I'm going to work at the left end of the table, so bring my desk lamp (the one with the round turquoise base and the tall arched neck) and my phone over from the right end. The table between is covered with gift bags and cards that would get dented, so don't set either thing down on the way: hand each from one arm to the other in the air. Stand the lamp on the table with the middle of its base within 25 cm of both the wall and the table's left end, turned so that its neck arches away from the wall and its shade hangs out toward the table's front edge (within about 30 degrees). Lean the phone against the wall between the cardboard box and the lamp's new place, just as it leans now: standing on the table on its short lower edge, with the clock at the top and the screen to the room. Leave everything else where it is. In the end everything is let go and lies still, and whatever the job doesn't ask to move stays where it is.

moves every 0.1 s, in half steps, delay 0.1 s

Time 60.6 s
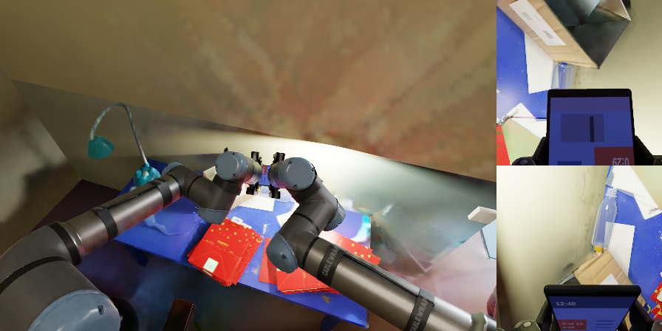C547 R516675400490577563488562422074 L507684409528578557513439578075

hold
hold
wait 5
R500500500500500500514
R500500500500500500514
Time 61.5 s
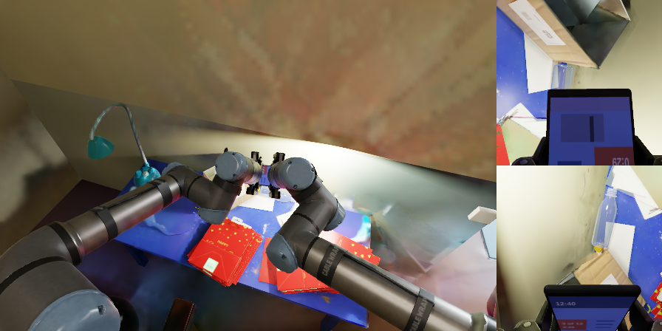C547 R516675400490577563488562422074 L507684410528577557513438578075

R500500500500500500514
R500500500500500500514
R500500500500500500514
hold
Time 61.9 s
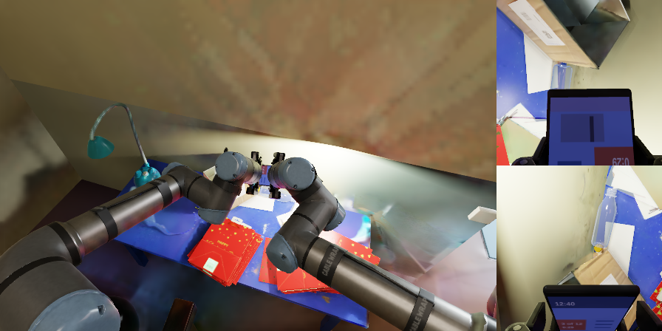C547 R516675400490577563488561422085 L507684410528577557513438578075

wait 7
R504480486
R509460472
R519422451
R526392434
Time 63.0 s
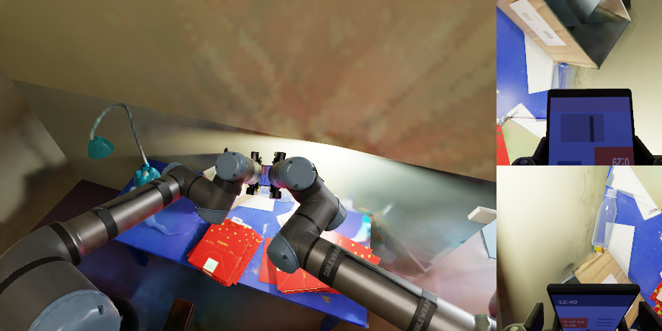C547 R517673399490577563488562422087 L507684409528577557513438578075

R530386433
R531386437
R524416453
R516444470
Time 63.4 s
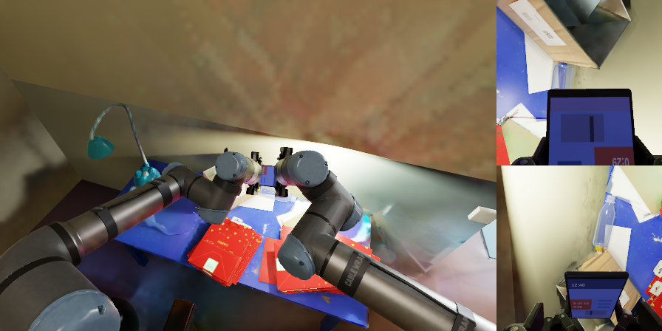C547 R520660392491577563488562422087 L507684409528577557513438578075

R509468483
R504484493
R501492496
R499496498
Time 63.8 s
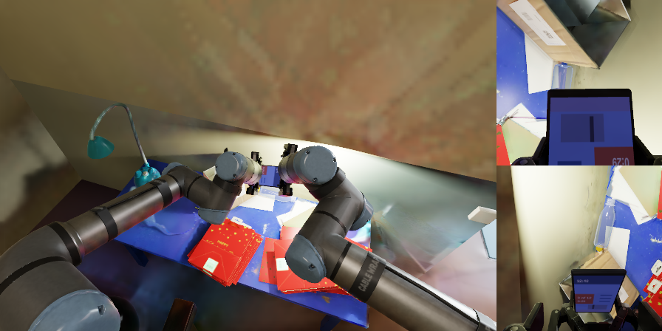C547 R522656389491577563488562422087 L507684409528577557513438578075

hold
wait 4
L488502510499496496490
L460506535494484487490
L414514571490466474490
